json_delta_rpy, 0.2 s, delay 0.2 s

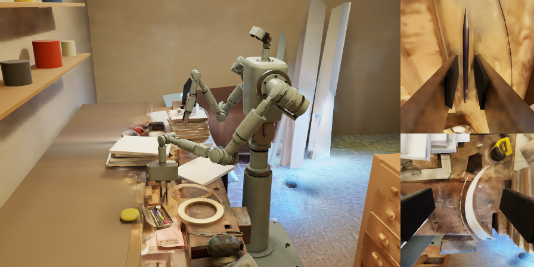R 394 -416 255, 27 1 -96, -3 -100 -2, 88. L 539 111 21, 0 1 -100, -99 11 0, 20. Camera 508 1779 970, -9 -93 -34, -100 10 0

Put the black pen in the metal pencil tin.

{"left": {"position": {"x": 0.0, "y": -0.2, "z": -2.3}}}
